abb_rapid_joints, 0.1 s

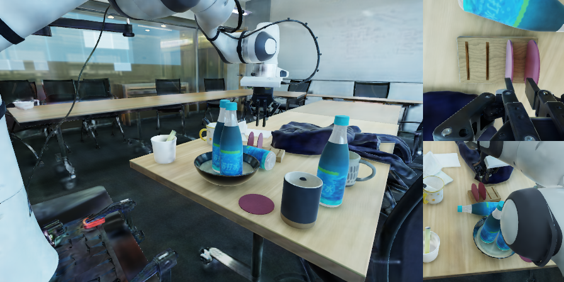R joints 10 55 2 -59 -2 114 -15, 767 154 135, 1 1 -100, -43 90 0, 22. Camera 91 -380 325, 60 74 -30, 78 -62 0
MoveAbsJ [10.2,55.3,2.1,-58.6,-1.7,114.3,-14.9], vmax, fine, tool0;
g_MoveTo 22.3;

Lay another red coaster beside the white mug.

MoveAbsJ [10.2,56.7,1.9,-57.4,-1.8,114.4,-14.8], vmax, fine, tool0;
g_MoveTo 21.6;
